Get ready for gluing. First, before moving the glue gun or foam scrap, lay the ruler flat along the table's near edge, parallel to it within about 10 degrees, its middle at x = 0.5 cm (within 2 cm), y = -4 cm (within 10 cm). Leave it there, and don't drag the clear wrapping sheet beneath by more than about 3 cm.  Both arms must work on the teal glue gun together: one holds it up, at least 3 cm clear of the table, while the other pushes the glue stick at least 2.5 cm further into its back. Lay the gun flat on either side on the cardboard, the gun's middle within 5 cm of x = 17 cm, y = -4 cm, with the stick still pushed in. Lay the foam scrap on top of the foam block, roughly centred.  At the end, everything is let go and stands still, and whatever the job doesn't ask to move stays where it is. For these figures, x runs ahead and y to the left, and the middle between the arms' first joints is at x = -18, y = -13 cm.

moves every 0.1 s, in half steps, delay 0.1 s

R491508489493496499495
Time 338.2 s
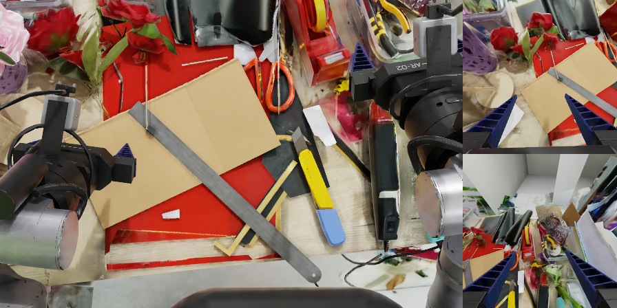C581 R554692318487555582599498517104e566691214 L447727290510583555599498486104e436692194

R482516478486492495495
R459530458472484489492e542486534 Le460492502
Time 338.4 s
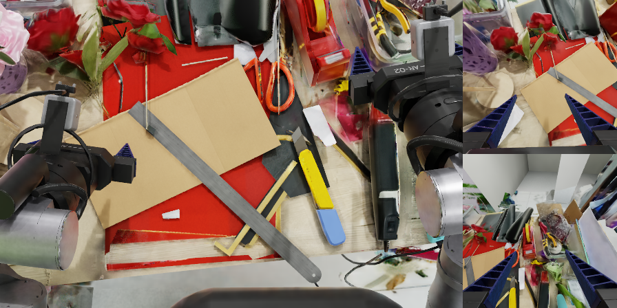C581 R553694316486560578598498520100e568691215 L447727290510583555599498486104e434692194

R440544438461478487492e549480554 Le448490502
R432552429454474483492
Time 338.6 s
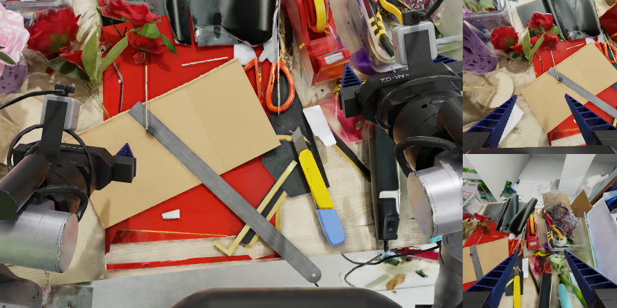C581 R547699309483572567596497527093e572689221 L447727290509583555599498486104e432691194

R428556425450472485492
R424556429452472484492e609406613 Le453488504
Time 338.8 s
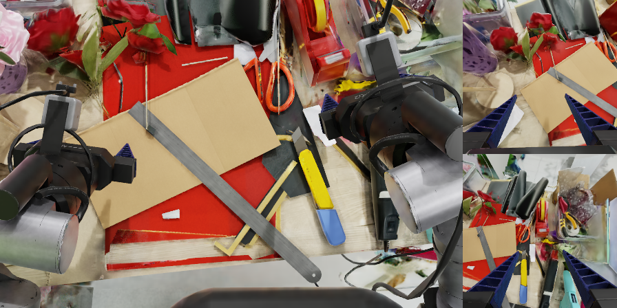C581 R537705300480584550593500537088e580682230 L447727290510583556599498486104e429691194

R436562430455470479492e544418604 Le444486506
R422564434475470486492
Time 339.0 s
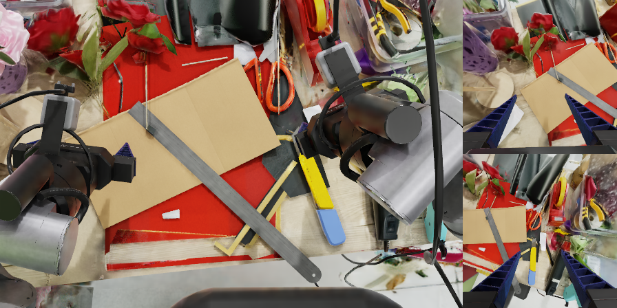C581 R530712292481593532588501547082e586676239 L447727290509583556599498486104e427690194

R417566440493474493492
R405570432496474499492
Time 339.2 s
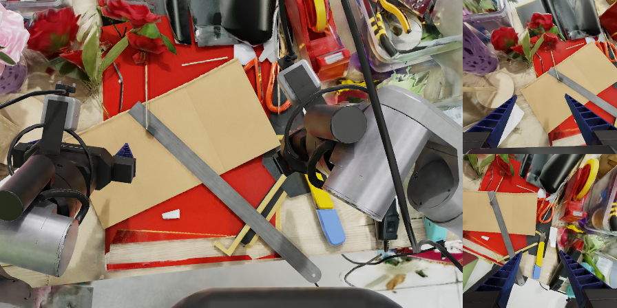C581 R521718287481594529583500555076e583675241 L447727290510583555599498486104e425690194

R408572435497474497492e468508512 Le466490505
R411568437497474497492e467500519 Le469490505
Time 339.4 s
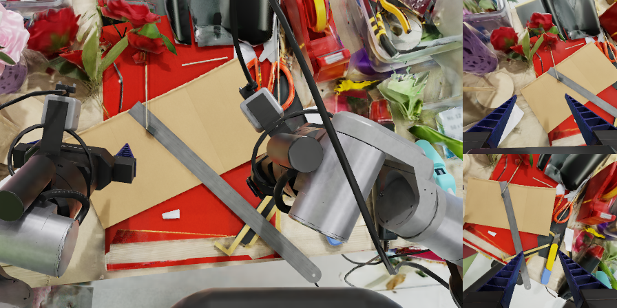C581 R509727278478594525576500565068e578677242 L447727290510583555599498486104e423689195

R420562448498476496492
R441544461497484497492
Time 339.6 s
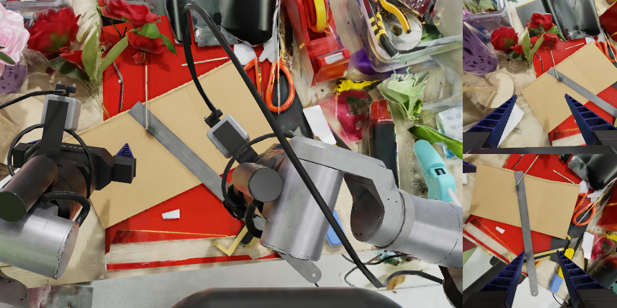C581 R502732274477595523572500569064e575678243 L447727290510583555599498486104e422689195

R466528475499490499492
R484514491500496500492e495494512
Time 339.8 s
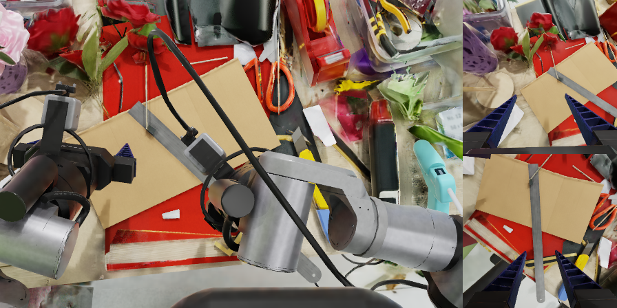C581 R498735271477595522569500572058e572679243 L447727290510583555599498486104e422689195

R496506496499498499492e501492511
R503500503501498499495
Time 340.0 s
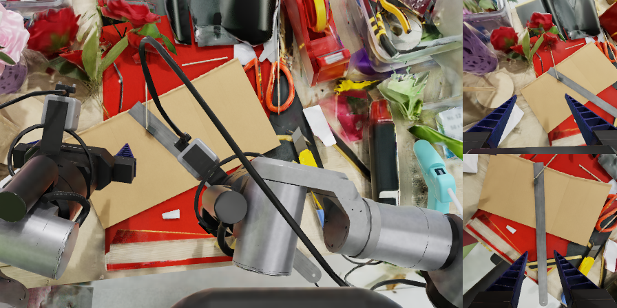C581 R498736271477595521569500573052e572678244 L447727290510583555599498486104e422689195

hold
hold
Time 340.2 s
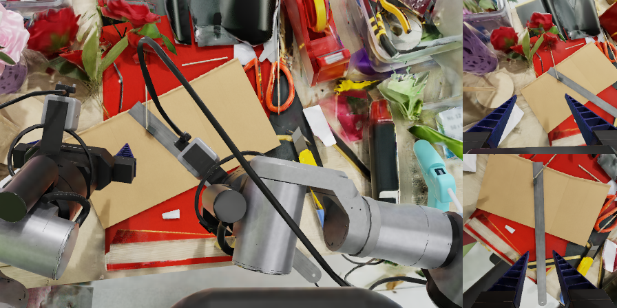C581 R498735271477595522569500573050e572678244 L447727290510583555599498486104e421689195

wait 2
R497514503
R492528506
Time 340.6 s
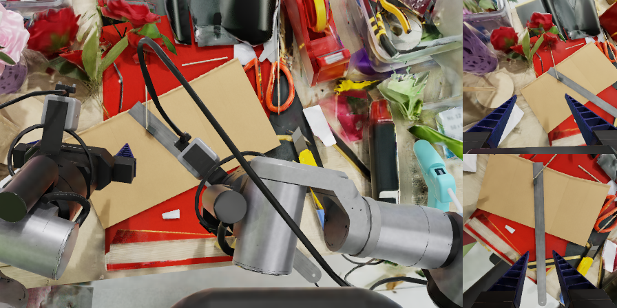C581 R497737272477595522568500573050e572678244 L447727290510583555599498486104e421688195

R491546508
R489556509
